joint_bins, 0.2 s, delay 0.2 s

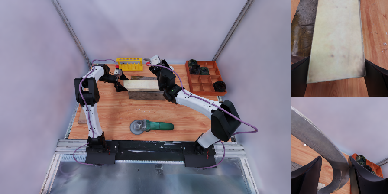R joints 42 93 66 28 36 -33, 435 -69 311, 99 11 1, 8 -84 54, 46. L joints 3 130 103 -72 72 100, 424 172 116, -1 -96 -29, -100 1 0, 84. Camera -116 13 857, 51 2 -86, 2 -100 -2

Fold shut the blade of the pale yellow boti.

135 143 135 131 133 101 128 128 128 128 128 128 128 127
